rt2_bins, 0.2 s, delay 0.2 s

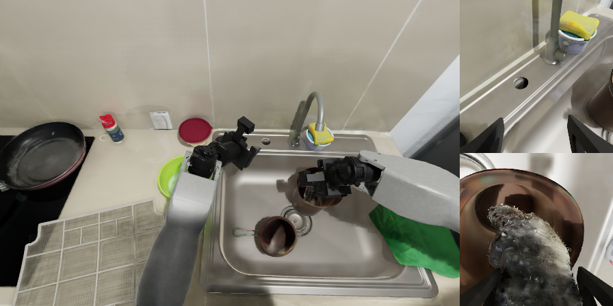R 512 -248 72, 37 0 -93, 93 7 37, 67. L 595 -12 144, 61 -65 -46, -73 -68 0, 55. Base. Head 0 54. Camera 160 60 712, 58 -1 -81, 0 -100 1

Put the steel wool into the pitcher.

0 126 124 113 122 129 126 82 128 128 128 128 128 128 98 128 128 128 128 128
